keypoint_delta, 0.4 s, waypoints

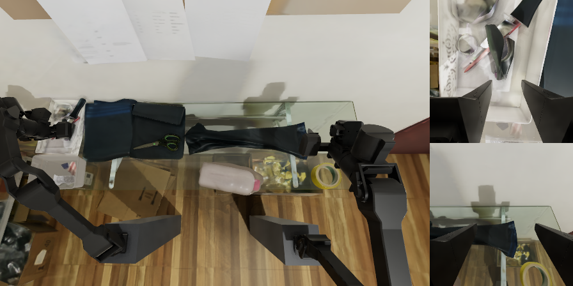R 313 576 213, 0 64 77, 100 1 0, 85. L -666 790 288, -2 98 18, 100 0 8, 41. Camera 861, -2 95 30, 100 2 0

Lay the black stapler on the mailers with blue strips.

R500500500 L485551495501496513513499517
